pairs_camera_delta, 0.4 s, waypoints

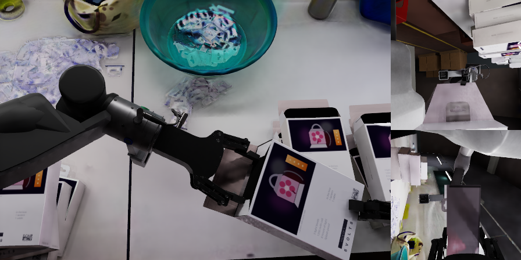R 230 117 527, -95 -21 -23, 28 -26 -92, 48. L 70 68 506, 90 42 6, 38 -86 35, 62. Camera 803, 1 -39 -92

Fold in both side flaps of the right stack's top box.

R: position x=+0 y=-1 z=+0 rotation rx=-0.1 ry=+0.0 rz=+0.2 grip=-42 | L: position x=-1 y=+2 z=+3 rotation rx=-0.1 ry=-0.4 rz=+0.4
